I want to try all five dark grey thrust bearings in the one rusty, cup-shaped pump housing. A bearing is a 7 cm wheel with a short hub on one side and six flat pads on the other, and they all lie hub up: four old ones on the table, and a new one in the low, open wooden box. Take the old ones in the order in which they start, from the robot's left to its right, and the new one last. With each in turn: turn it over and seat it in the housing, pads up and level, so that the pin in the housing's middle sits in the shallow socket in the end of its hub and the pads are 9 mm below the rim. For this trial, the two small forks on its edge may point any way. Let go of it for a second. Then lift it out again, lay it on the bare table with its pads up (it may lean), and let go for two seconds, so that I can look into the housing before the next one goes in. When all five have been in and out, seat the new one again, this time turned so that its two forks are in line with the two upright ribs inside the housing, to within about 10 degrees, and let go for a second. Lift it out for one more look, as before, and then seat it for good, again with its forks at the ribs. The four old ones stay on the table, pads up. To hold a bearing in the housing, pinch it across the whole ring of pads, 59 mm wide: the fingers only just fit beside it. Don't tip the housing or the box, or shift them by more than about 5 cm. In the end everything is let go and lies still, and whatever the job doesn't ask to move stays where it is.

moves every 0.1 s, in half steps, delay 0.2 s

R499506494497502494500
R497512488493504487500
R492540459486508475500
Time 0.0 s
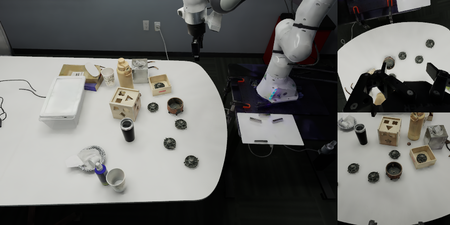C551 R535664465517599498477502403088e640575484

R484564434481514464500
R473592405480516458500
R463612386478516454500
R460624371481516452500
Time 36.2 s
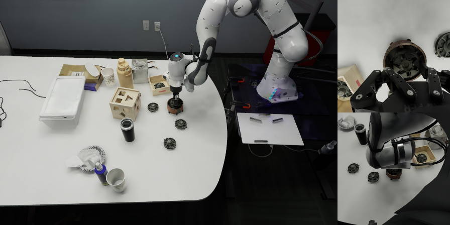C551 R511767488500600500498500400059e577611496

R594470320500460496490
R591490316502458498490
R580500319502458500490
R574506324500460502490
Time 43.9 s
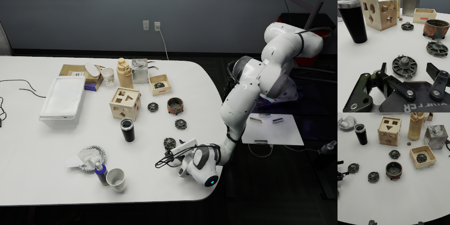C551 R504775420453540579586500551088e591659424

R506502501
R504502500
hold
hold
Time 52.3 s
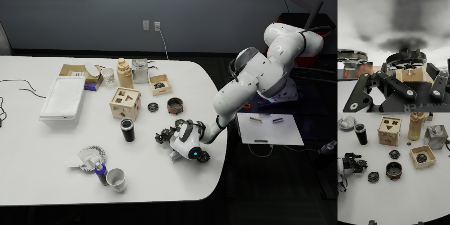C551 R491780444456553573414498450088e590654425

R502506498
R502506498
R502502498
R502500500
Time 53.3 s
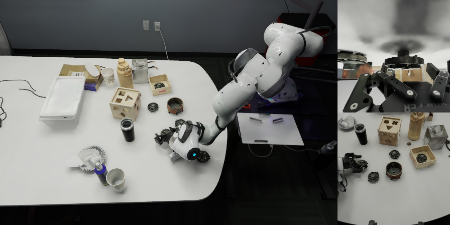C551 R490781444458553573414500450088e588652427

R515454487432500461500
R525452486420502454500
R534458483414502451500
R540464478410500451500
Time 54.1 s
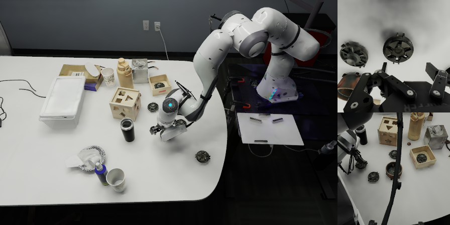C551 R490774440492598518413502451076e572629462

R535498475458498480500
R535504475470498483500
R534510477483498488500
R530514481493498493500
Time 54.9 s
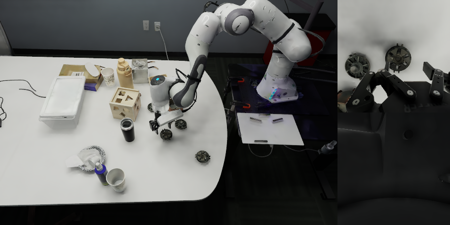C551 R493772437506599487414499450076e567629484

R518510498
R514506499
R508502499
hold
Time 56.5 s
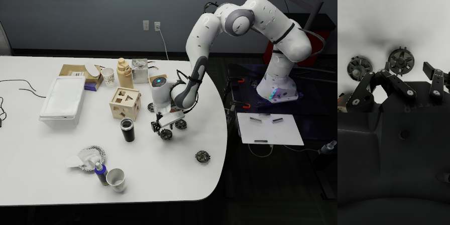C551 R495773436507599488413500450076e567629483

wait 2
R502502502504500500500
R502504502508500503500
R506514505513500507500
R508524505521500512500
R510530505519498512500
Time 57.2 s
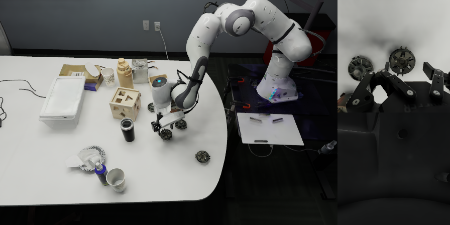C551 R496774437506599490413500451076e568628480

R508534505517498510500
R506528505510496505500
R499524506506496503500
R497520506
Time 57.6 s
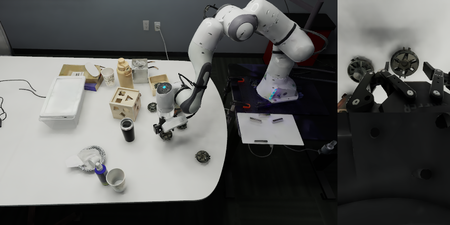C551 R497777437501600498413500451076e568628475

R495518506
R496518502
R496518500
R498518498
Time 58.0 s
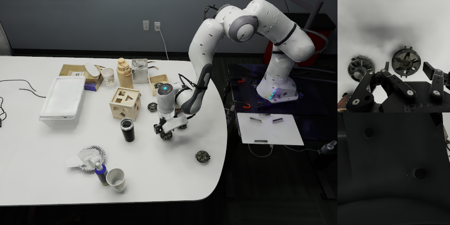C551 R497778438501600499413500451076e568628474

R496516498
R494512497
R492508497
R490502497
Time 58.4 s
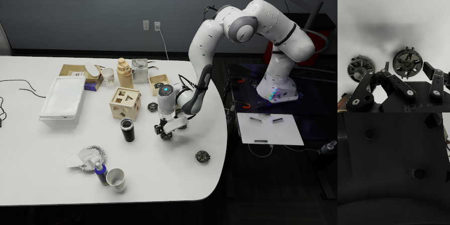C551 R498779438501600500414501450076e568629474

R492500497
R496498498
hold
hold
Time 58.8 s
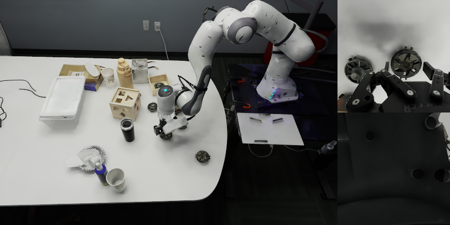C551 R496780438500600500414500450076e568630474

R504500500
R504500500
R504500500
R504500500
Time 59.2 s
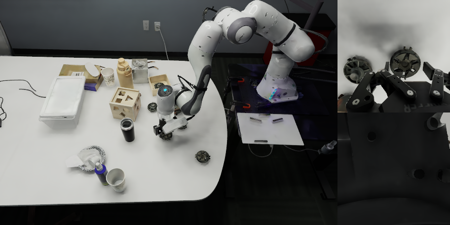C551 R496780438500600499414500450076e567631474

hold
R504498502
R504498502
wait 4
R500498500500500500460
R500498500500500500460
R500498500500500500460
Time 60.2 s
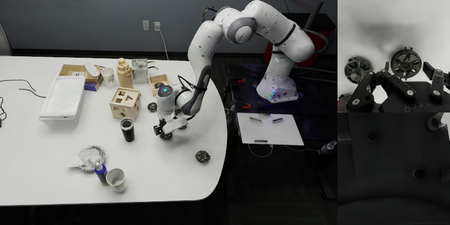C551 R497780438501600499414500450074e567631474

R500498500500500500460
R502500502500500500460
R500498500500500500460
R500498500500500500460
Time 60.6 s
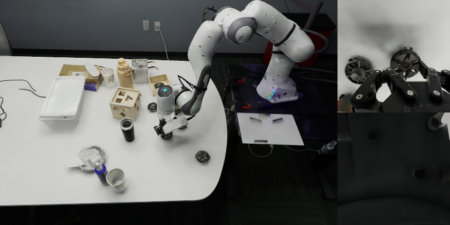C551 R497780438501600499414500450059e567631474

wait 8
R500484502
R500468502
R504430517500492500490
R511396531500484500490
R525378571500462500490
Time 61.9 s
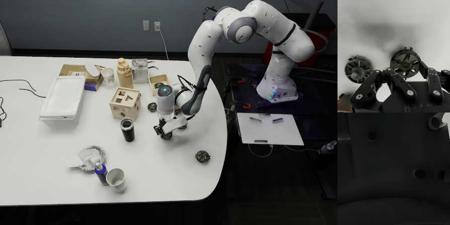C551 R496778438500600499414500450059e568628476

R540374608502444500490
R552398640502428500490
R561424657500420498490
R567454659500416498490
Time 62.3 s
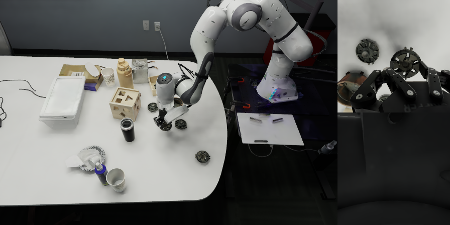C551 R496764446500600500424500435059e572619482

R565472655498412498490
R559488638498416500490
R548496623496420502490e537474572
R537508596496432504490
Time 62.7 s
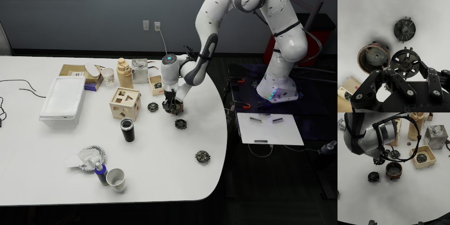C551 R505758475503600501461502408059e579609499

R527516575495442506490
R514520542497460506490
R504524520497474506490
R494520501497486506490
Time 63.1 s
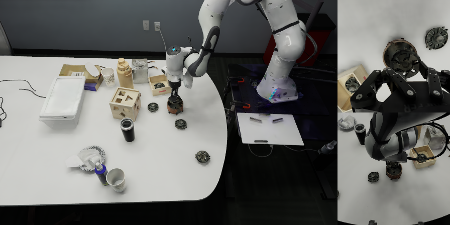C551 R511760489504600501487501401059e582608507

R488514495497490508490
R486508495497494508490
R486506497497496506490
R488504499497496506490
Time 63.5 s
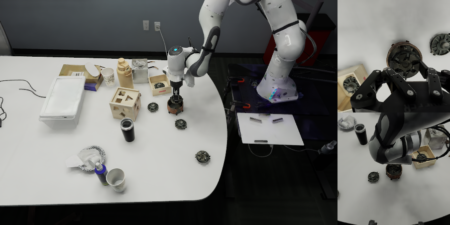C551 R512762491503600500494501400059e582609509

R488504499499496506490
R490504499499498506490
R494504499
R496502498
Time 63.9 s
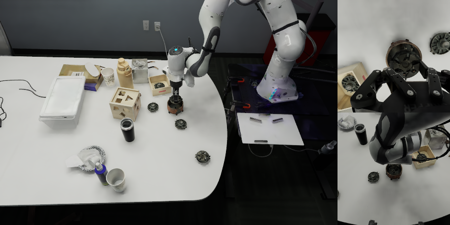C551 R511763491501600500495500400059e581609509

hold
hold
hold
hold
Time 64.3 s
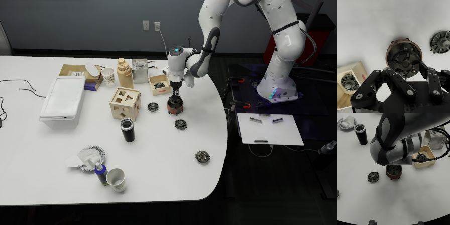C551 R511763491500600500496500400059e581609509

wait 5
R500504500
R500510500
R500514500
R500520500
R500524498
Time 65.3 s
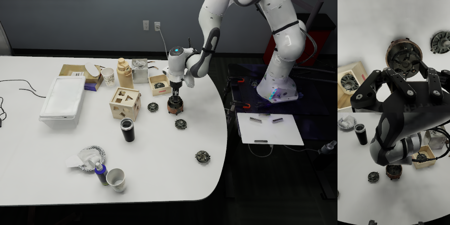C551 R511763491500600500496500400059e581610508

R500528496
R498530496
R496530496
R494528495
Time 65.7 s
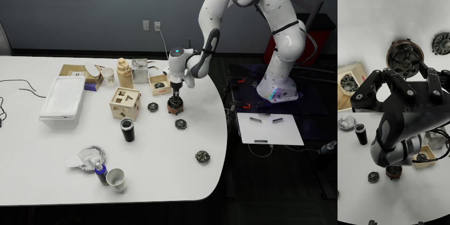C551 R512765491500600500496500400059e580610508

R492524497
R492518497
R492514497
R492512497
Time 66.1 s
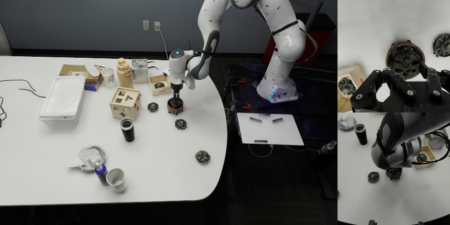C551 R512768491501600500496500400059e579612508

R492518497
R492524497
R494522497
R494524497
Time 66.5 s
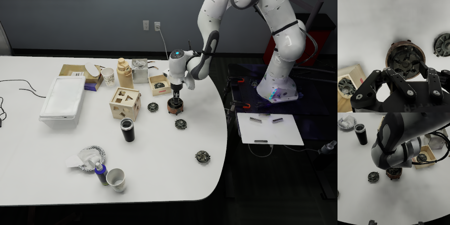C551 R512768491500600500496500400059e579613508

R494522497
R494518497
R494514497
R494516497
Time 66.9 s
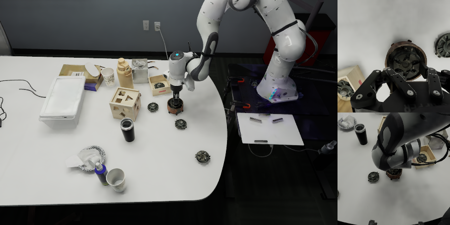C551 R512770491500600500496500400059e578614508

R496516498
R496518498
R498520498
R498516500
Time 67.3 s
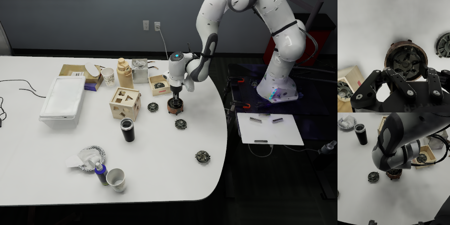C551 R511772491500600500496500400059e577615508

R498512500
R496508500
R496504500
R498504498
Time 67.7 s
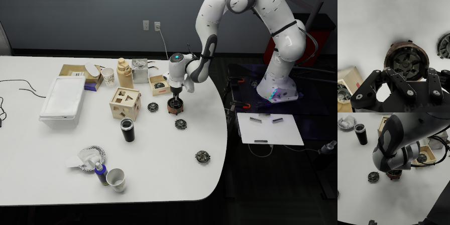C551 R511773491500600500496500400059e576616508

R498504498
hold
hold
hold
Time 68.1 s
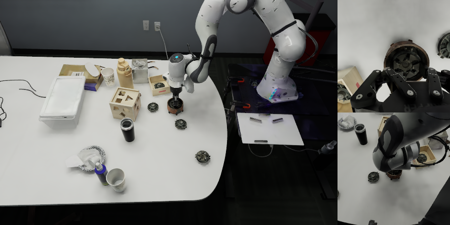C551 R511774491500600500496500400059e576617508

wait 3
R500502500
R500504500
R500506500
R500508500
R500510500
R500510500
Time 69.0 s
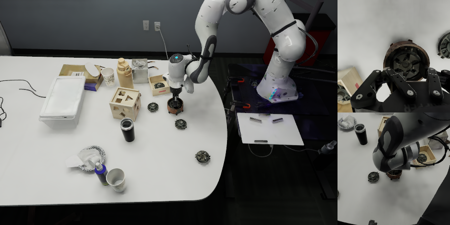C551 R511774491500600500495500400059e576618508

R498510500
R500510500
R500510500
R500510500
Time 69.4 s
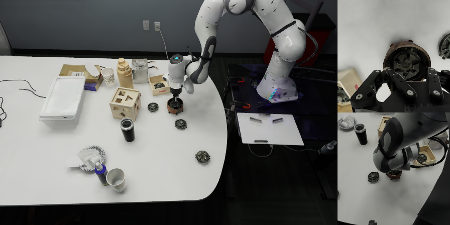C551 R511776491501600500495500400059e575618508

R500510500
R500512500
R500512500
R500500500
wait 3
R500500500500500500514
R500498500500500500512
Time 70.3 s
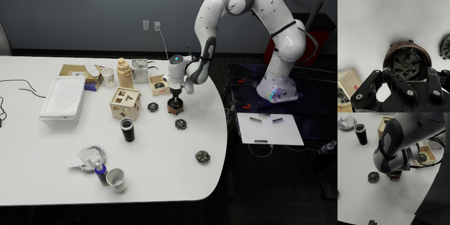C551 R511776491500600500495500400059e575619508

R500498500500500500512
R502500500500500500507
R502500500500500500507
R502500500500500500507
